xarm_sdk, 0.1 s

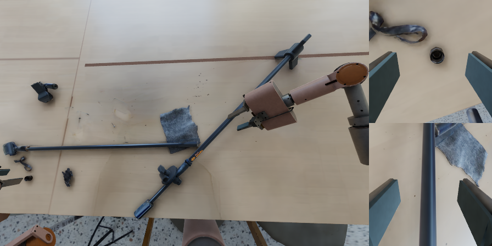R 484 -107 89, -20 68 -71, 59 66 47, 50. L 286 690 71, 1 0 -100, -46 -89 -1, 55. Camera 354 51 613, 23 4 -97, 1 -100 -4
right.set_servo_cartesian([484.3, -106.8, 89.2, 146.6, -32.2, 157.4])
right.set_gripper_position(549)
left.set_servo_cartesian([285.9, 690.4, 71.5, -179.6, -0.5, -27.3])
left.set_gripper_position(605)

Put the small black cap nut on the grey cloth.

right.set_servo_cartesian([480.0, -122.6, 116.3, 146.3, -31.5, 157.6])
right.set_gripper_position(538)
left.set_servo_cartesian([284.9, 688.2, 70.2, -180.0, -0.6, -27.4])
left.set_gripper_position(609)
